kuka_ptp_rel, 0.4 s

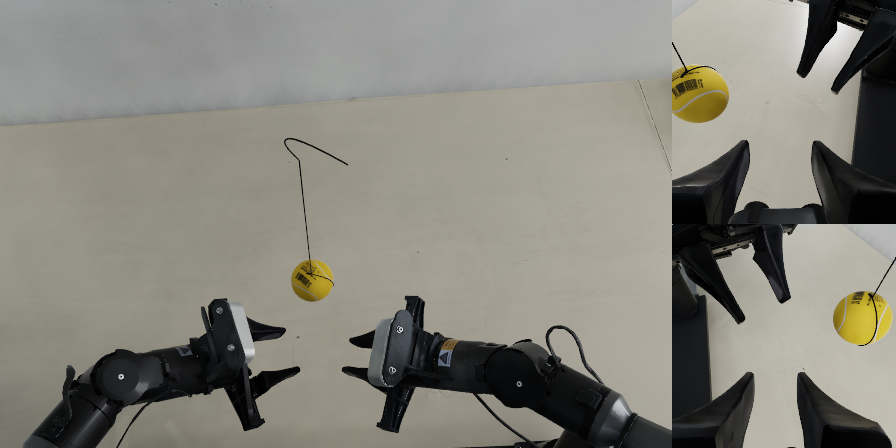R joints 48 60 -33 50 25 -61, 148 -30 217, 25 76 -60, 95 -33 -2, 33. L joints -27 58 -31 -59 41 82, 161 70 214, 22 -77 -60, -96 -30 2, 51. Camera -11 -3 966, 43 -1 -90, -7 -100 -2

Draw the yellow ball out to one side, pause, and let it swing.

R: PTP_REL {A1 -7.32, A2 12.39, A3 -6.74, A4 11.94, A5 -2.00, A6 -12.71}
R: GRIP(40.4)
L: PTP_REL {A1 2.99, A2 13.88, A3 -7.73, A4 -7.08, A5 -5.30, A6 6.71}
L: GRIP(50.8)
